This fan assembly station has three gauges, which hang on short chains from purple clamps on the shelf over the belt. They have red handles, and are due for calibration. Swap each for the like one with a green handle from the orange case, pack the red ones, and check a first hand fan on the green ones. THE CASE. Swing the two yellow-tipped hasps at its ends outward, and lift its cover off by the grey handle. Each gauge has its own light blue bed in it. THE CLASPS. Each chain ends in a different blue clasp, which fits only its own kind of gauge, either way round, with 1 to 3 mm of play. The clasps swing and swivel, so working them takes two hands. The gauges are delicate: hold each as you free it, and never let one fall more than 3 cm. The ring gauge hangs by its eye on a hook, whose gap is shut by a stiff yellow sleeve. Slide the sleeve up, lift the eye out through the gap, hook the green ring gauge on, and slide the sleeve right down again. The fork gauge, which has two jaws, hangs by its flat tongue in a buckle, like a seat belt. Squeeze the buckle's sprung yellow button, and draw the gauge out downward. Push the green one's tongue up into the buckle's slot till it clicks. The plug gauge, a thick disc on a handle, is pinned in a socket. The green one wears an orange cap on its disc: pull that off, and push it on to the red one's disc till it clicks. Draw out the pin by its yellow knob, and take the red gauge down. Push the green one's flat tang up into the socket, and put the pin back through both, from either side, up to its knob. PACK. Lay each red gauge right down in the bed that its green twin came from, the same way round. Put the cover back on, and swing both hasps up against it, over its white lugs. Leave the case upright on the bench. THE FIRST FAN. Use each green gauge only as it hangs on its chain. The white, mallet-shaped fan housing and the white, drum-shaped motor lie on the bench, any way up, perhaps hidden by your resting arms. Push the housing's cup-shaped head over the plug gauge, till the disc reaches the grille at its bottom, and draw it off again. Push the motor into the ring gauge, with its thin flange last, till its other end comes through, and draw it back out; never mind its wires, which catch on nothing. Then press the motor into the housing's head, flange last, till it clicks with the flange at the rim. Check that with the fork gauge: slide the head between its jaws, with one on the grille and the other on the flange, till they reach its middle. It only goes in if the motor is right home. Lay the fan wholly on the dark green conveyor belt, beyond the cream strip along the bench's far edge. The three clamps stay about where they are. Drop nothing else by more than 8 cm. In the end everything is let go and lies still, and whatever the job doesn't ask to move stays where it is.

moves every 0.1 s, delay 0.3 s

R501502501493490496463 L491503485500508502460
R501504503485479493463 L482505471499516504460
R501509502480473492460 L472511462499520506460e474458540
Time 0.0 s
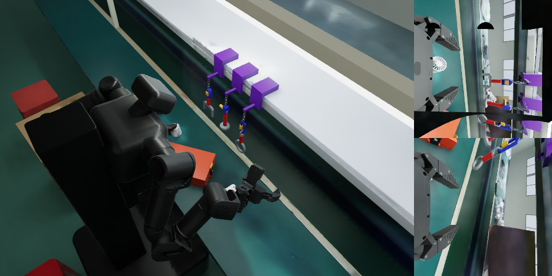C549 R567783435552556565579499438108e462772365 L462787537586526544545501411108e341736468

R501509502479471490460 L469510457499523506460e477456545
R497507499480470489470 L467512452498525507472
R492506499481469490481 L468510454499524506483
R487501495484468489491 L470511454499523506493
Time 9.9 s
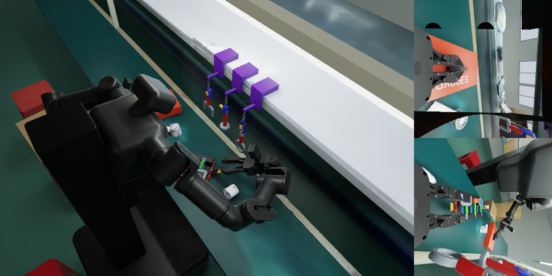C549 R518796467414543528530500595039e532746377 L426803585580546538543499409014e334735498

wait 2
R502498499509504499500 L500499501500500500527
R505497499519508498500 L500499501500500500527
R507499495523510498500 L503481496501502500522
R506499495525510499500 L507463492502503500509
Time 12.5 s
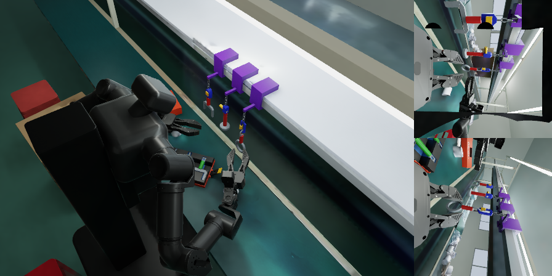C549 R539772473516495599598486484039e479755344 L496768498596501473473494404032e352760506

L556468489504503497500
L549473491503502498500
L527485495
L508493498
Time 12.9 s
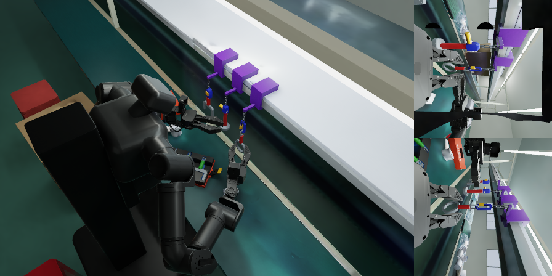C549 R539770476516500599599500484039e482752341 L521757493595500469469498405032e376776513

L501502500
hold
hold
hold
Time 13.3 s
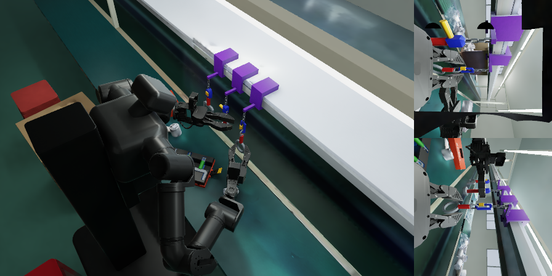C549 R540770476516500599599500484039e482753342 L531751491594500467467501406032e390781515

hold
R502500514500499500500 L511499497
R504500527499498500500 L521498494
R506497530 L522497493
R505497528 L520498493
R503498516501500499461 L512499496500500499477
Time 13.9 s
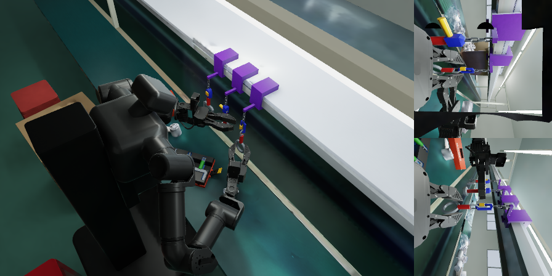C549 R540771480515501599599501484039e483754343 L534752491595500468468500405032e392781515

R501498506501500499461 L504499498500500499477
R501500501500500500471 L500501500500500500483e499497509
R500500501500500500483 L500500500500500500494e499497511
R500500500500500500483 L500494500500500500495
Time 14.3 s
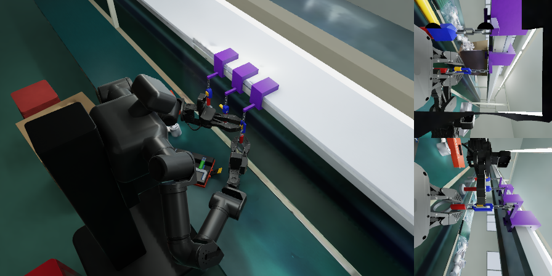C549 R541770488515501599599500485024e488759349 L540751488595499468468501405021e400782514

R500500500500500500483 L500488500500500500495
L499482500
L499477500500500498505
L499484500
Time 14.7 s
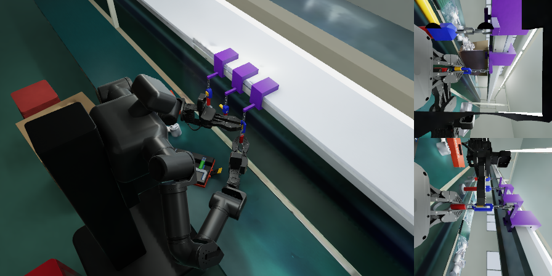C549 R541770488515501599599500485018e488759349 L540751488595500468468500405014e400782516

L499490500e502497510
R500493500 L499494500e500497510
R500486500 L499497500
R500489500 L499497499
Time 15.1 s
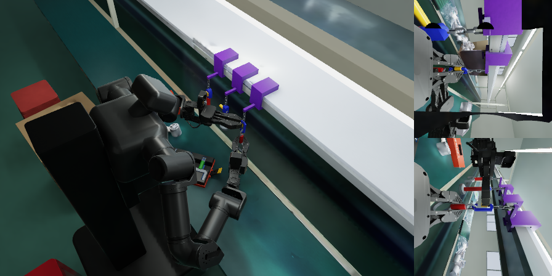C549 R541770488515501599599500485018e488759349 L540747488595501468468500405014e402782517

R500496500 L499497499
L499496499
L499496500
L499496500
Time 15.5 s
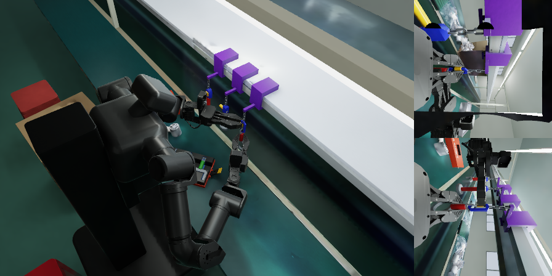C549 R541766488515501599599500485018e489758348 L540747489595500468468500405014e401781519

L499497499
L499497499
L500497500
L500497500
L500497500
L500497500
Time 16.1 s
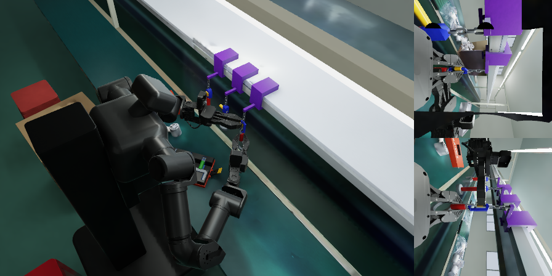C549 R541766488515501599599500485018e488758348 L540747488595500468468500405014e401781519

R499501502501502501490 L500497500
R498503503502504501490 L500498500
R496502503502503501490
R497501504
R496500505
R496499506
R496499506
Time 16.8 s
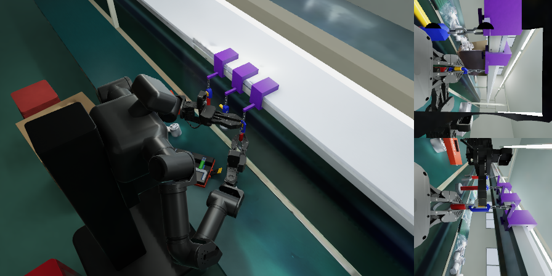C549 R541767489519499598598501481018e486760349 L540747488595499468468500405014e401781519

R495499506
R494499506 L500502498
R500500500 L499502498
R500500500 L499503497
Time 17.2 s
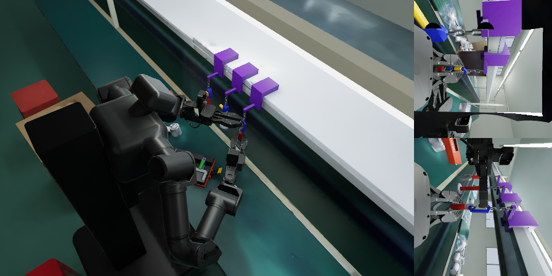C549 R540767491520499598598501480018e486761350 L540746489595499468468501405014e402781519

L499503497
L500503499
L500503499
R500500496499502499490 L500503499
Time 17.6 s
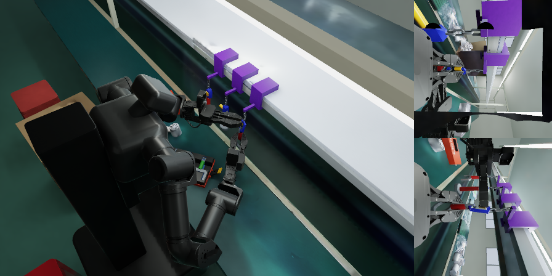C549 R540767491519499598598501481018e486761350 L540746489595498468468501405014e402781519

R501501492498503499490 L500502499
R500501494 L500502500
R500501497 L501502502
L501502502
L501502502
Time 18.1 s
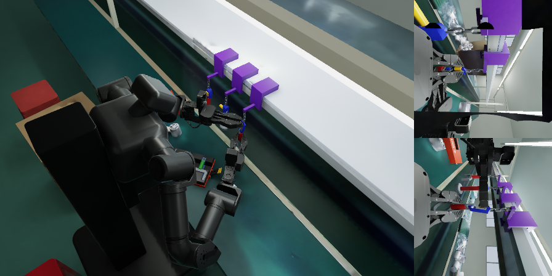C549 R540767490521500598598500479018e485760349 L540746488595498467467501405014e402781519

L501502502
L501502502
L501502501
L500502501
L500501501
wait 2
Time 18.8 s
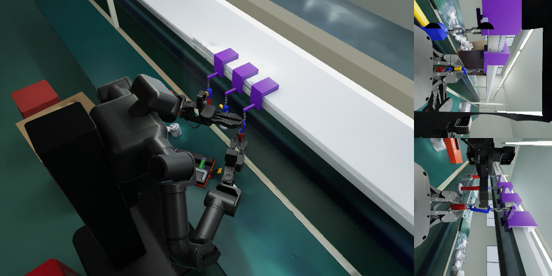C549 R540767489522501598598500478018e485760349 L540746488595499468468500405014e402781519

R499498499
R498497497500502500490
R498497496
R497500500
R498500504
R497500505
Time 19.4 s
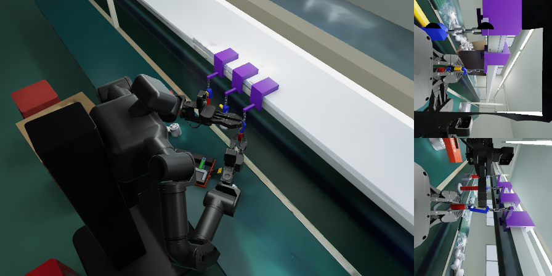C549 R540766488523500597597500477018e485759348 L540746488595499468468500405014e401781519

R497499506
R497500506
R496499506
R495499507
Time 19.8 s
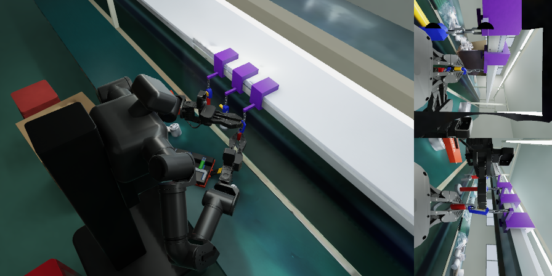C549 R539766489523501597597499477018e484760348 L540746488595499468468500405014e401781519

R500500500500500500490 L500500497
R500500500 L499500496
L499500496
L500499498
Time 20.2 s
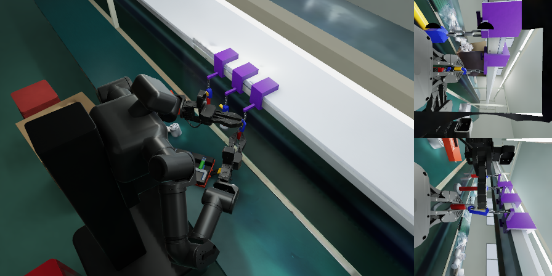C549 R539766490524501597597499476018e484761349 L540746490595499469469501405014e401781519

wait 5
R503502495499502500490
R506505490499505500490
R505504492499503499490
R501501497
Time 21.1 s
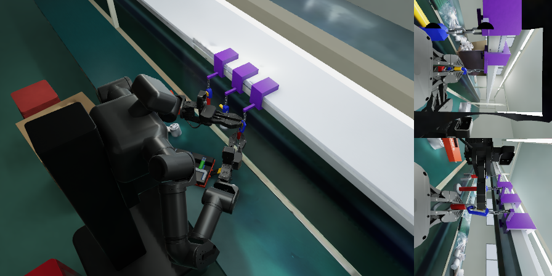C549 R539766490525501597597499475018e484760349 L540746488595499468468500405014e402781519

hold
hold
hold
R500498500500501500490
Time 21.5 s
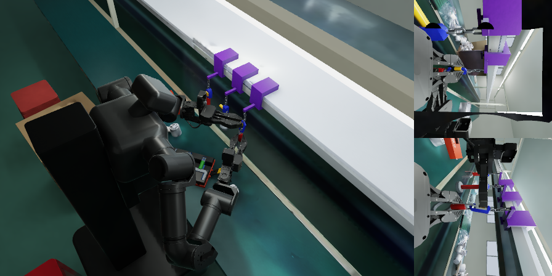C549 R540767488528502596596499472018e483760348 L540746488595499468468500405014e402781519

R500496502500502501490
R499497504
R497497506
R497498506
R497498506
R497498506
